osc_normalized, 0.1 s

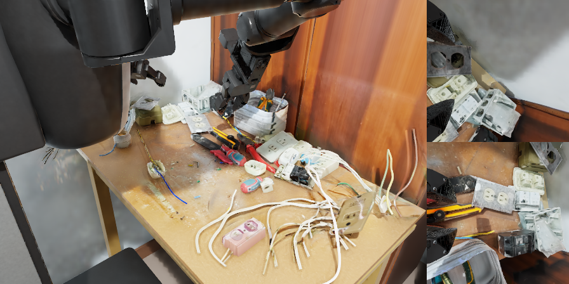R 460 56 111, 13 49 -86, 97 -23 2, 39. L 347 318 138, 58 42 -70, 59 -80 0, 82. Camera -183 -643 595, 54 65 -53, 77 -64 0

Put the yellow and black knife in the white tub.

[-0.010, 0.009, -0.008, -0.009, 0.010, 0.048, 0.13, 0.000, 0.000, 0.000, 0.000, 0.000, 0.000, -0.77]
